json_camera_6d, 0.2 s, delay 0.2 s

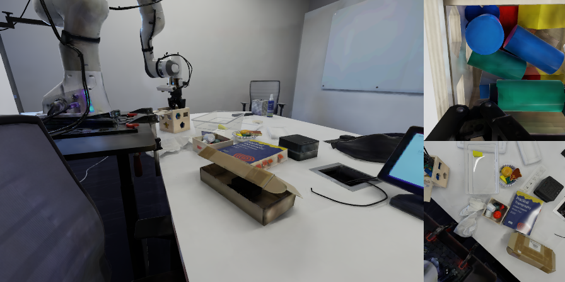R -224 -179 1234, 0 95 31, -79 -19 58, 60. Camera 315, 0 -95 -31
{"arm": {"position": [-0.224, -0.179, 1.234], "rotation": [-0.615, 0.244, -0.750, -0.789, -0.194, 0.583], "gripper": 0.060}}

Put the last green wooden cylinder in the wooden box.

{"arm": {"position": [-0.223, -0.178, 1.233], "rotation": [-0.613, 0.241, -0.753, -0.790, -0.190, 0.583], "gripper": 0.021}}
